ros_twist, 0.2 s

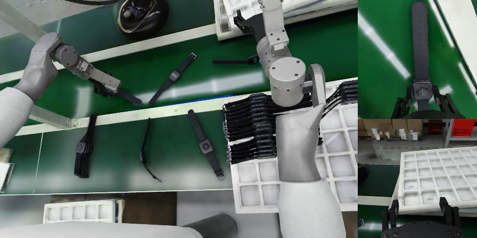R 574 -222 217, 95 15 -27, 15 -99 -1, 72. L 520 321 25, -1 0 -100, -89 45 1, 37. Camera 131 -208 720, 31 32 -89, 1 -94 -34

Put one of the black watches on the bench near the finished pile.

right_twist: {linear: {x: 0.000, y: 0.000, z: 0.000}, angular: {x: 0.00, y: 0.00, z: 0.00}}
right_gripper: {position: 0.072}
left_twist: {linear: {x: -0.078, y: -0.002, z: 0.164}, angular: {x: -0.02, y: 0.02, z: 0.62}}
left_gripper: {position: 0.025}
